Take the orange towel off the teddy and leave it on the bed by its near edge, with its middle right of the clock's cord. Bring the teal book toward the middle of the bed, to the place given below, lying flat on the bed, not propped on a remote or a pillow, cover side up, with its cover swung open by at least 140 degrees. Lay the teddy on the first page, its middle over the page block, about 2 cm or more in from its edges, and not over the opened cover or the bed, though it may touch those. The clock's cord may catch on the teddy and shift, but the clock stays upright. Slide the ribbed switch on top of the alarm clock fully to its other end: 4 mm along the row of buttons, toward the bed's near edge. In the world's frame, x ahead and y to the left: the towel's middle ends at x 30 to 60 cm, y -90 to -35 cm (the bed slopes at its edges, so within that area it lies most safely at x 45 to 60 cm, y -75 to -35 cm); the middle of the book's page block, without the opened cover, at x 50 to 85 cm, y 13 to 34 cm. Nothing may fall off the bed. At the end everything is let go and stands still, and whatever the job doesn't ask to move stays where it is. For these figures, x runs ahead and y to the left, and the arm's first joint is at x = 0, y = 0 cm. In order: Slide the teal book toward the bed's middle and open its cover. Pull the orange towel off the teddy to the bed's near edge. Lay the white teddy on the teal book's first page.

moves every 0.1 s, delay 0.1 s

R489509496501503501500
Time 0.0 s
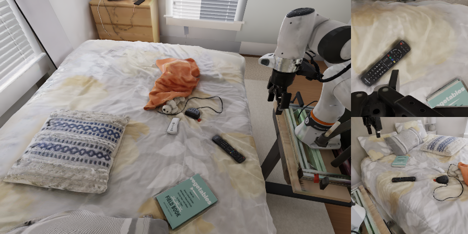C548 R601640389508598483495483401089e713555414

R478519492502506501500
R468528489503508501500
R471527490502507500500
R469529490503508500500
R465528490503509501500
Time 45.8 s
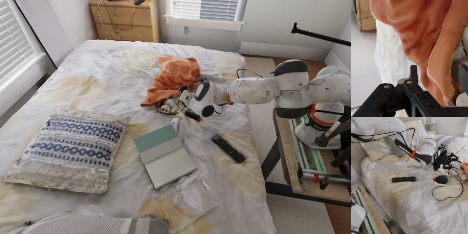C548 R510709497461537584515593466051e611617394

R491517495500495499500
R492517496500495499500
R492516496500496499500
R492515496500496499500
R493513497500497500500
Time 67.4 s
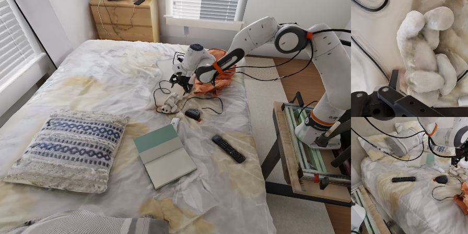C548 R507711498473596511584529453089e626600459

R479538512504496502500
R478536512504497503500
R479532512504498503500
R482523511504498503500
R483521511504499503500
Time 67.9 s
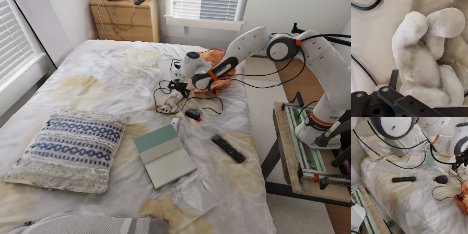C548 R504724499473596510585528456089e622611460

R484519511504499502500
R485519510504499502500
R487516509504499502500
R489515508504499501500
R490514508504499501500
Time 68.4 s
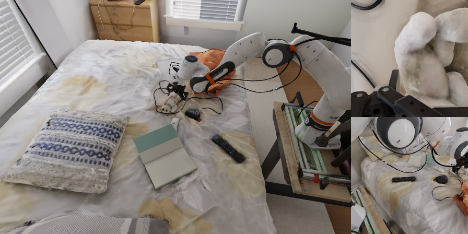C548 R501729500472596510585529457089e620618460

R491513508504499501500
R491514508504500501500
R492514508504500501500
R492513508504500501500
R493510507503500501500
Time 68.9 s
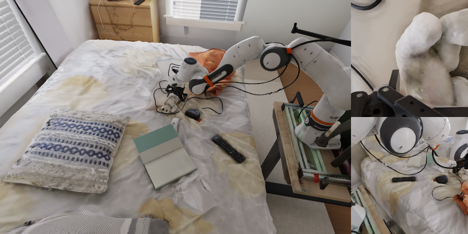C548 R500732501472595510585530457089e619622460

R494508507503499501500
R495506507503499500500
R495505506503499500500
R496504505503500500500
R496504504503500500500
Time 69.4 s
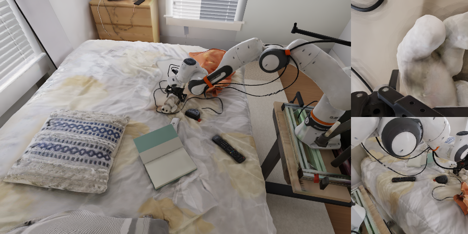C548 R499733502471595510585530457089e619624460

R497505504
R498504503
R499502503
R500500502
hold
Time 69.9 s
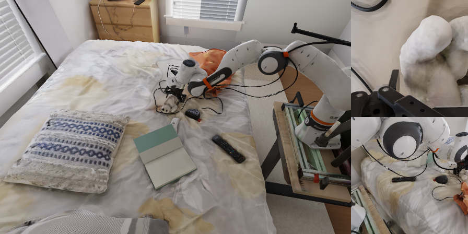C548 R498735502471595512586531459089e618626459

hold
hold
hold
hold
hold
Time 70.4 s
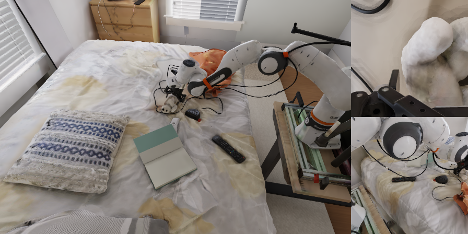C548 R498735503471595513585532458089e618627459

hold
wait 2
R501499499500500500460
R501499499500500500460
R501499499500500500460
R501499499500500500460
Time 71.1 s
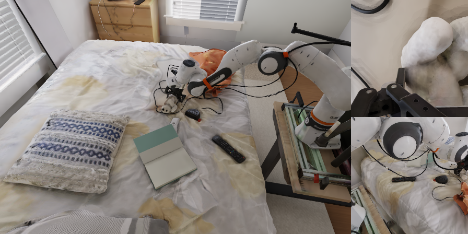C548 R498735503471595513585531458072e618627459

R501499500500500500460
R502500499500499500460
R502501499500499500460
R502501499500500500460
R502500499500500500460
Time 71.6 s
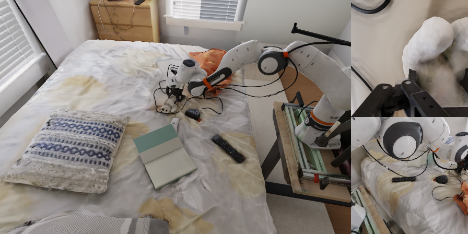C548 R498734503471595513585532458054e618626459

hold
hold
hold
hold
hold
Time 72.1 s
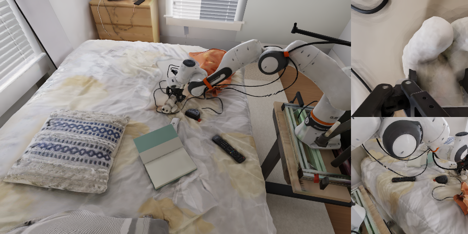C548 R499734503472595513585531458054e618626459

hold
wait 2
R499483500
R499467500
R499451500
R501441500
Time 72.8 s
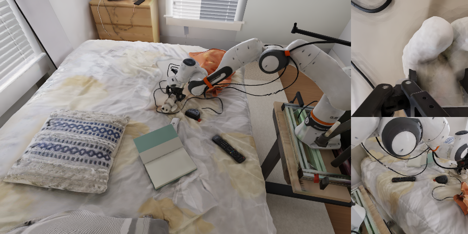C548 R498731503471595514585532458054e618623459

R504438499
R506439496498500498490
R507443485497500498490
R507446475496501498490
R507460462496504499490
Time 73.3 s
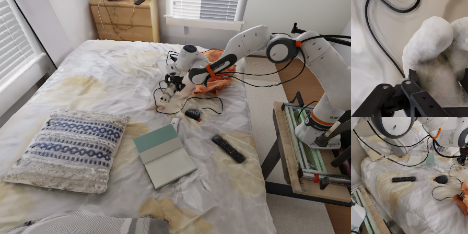C548 R497709503470594516584534459054e621609458

R507472452496506499490
R508482447497508498490
R506489457498506499490
R505492459499507499490
R504494461500507500490
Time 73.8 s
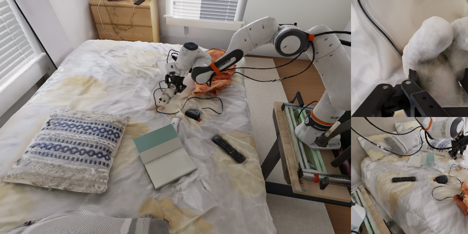C548 R498701487472595515581532451054e623597452

R503495458501508500490
R501494465501506500490
R500493463501506501490
R499493461501506501490
R499493457501507501490
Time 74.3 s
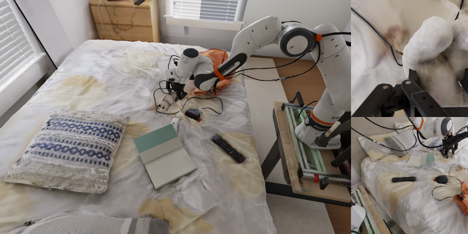C548 R500701473475595517576530443054e622592445

R498494464501505501490
R498493462501505501490
R498493461501506501490
R498493456501507501490
R498494463501505501490
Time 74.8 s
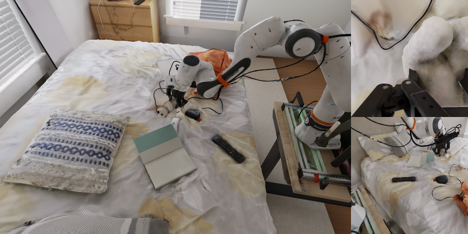C548 R500701459476595519572530437054e622589438

R498494461502506500490
R499494460502506500490
R499494456502507499490
R499494463501505499490
R499493462501506499490
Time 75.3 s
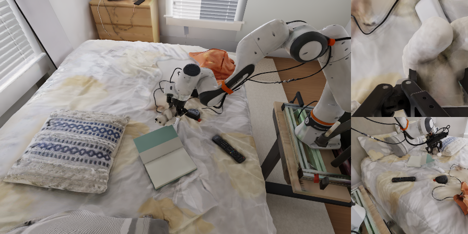C548 R501701442477595521565531431054e621587430

R499494461501507499490
R500494456502507499490
R499494462502505499490
R498494460502505500490
R497494459502506500490
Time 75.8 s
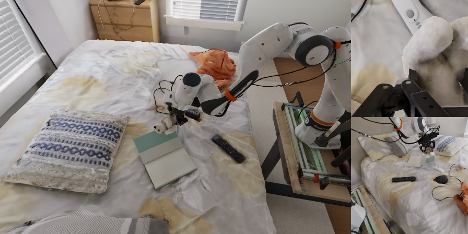C548 R502701427479595523559531425053e620587422

R497494455502507500490
R496494463502506499490
R494493461502506499490
R493493459502506500490
R492494454501507500490
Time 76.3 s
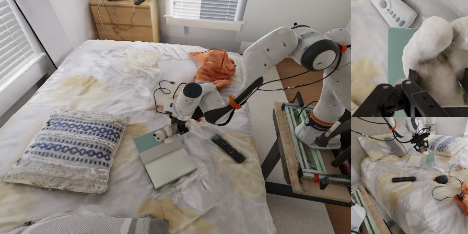C548 R504700413482595525552531420053e620586415

R491496460501505500490
R491500458501506499490
R490503456501507499490
R489506450500509499490
R488507456500507499490
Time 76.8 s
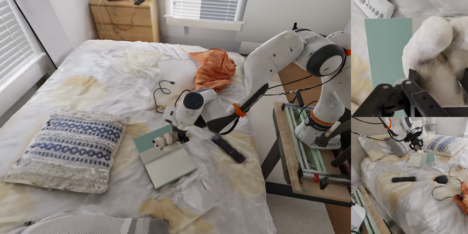C548 R505699399484595528544532416053e620587409

R488517458499505499490
R489526460499505499490
R489530462499504499490
R490538470499503499490
R489541478
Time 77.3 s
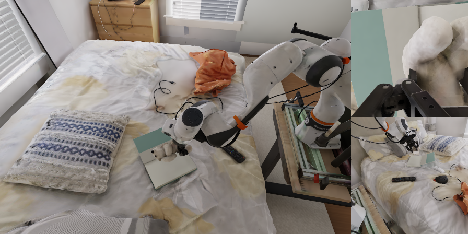C548 R505705387485594530538533414053e617593403

R489540486
R487533489
R486527489
R486522488
R486519487
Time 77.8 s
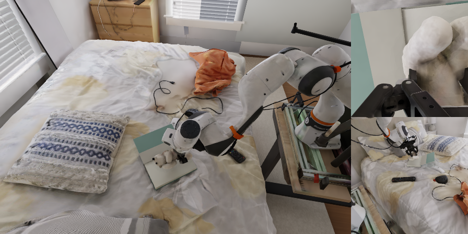C548 R505717386487594530537533413053e614601400

R487517487
R488516487
R488515487
R488514488
R488514488
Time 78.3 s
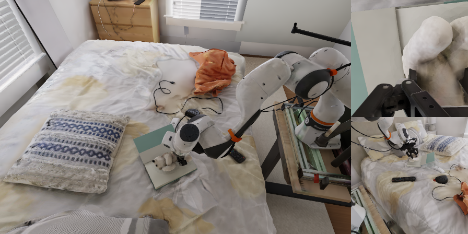C548 R505722385487595530537532413053e613604400

R488513488
R488511488
R488508488
R488506488
R489504488
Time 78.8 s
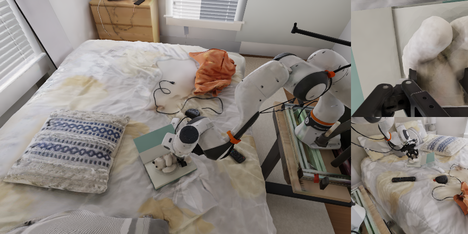C548 R505724385487595530537532413053e612606400

R489504489
R490503490
R490500492
R491497496
R494497498
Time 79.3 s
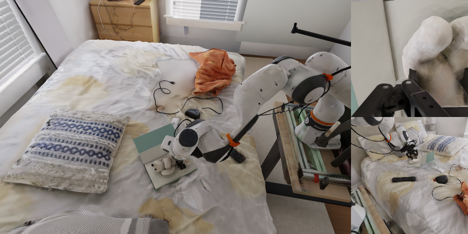C548 R503726383486595529537532413053e612608399

R498497500
R501497501
R502497501
R502498501
R502498501
